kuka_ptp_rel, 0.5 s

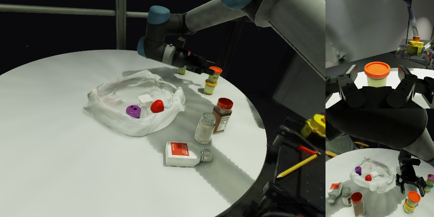R joints -202 -23 49 -34 -133 173, 526 -246 111, -92 -37 -11, -38 93 2, 74. Camera 299 457 383, 42 -70 -57, -80 -58 12

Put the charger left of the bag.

PTP_REL {A1 5.01, A2 -13.92, A3 7.86, A4 -13.21, A5 10.21, A6 -27.00}
GRIP(63.8)
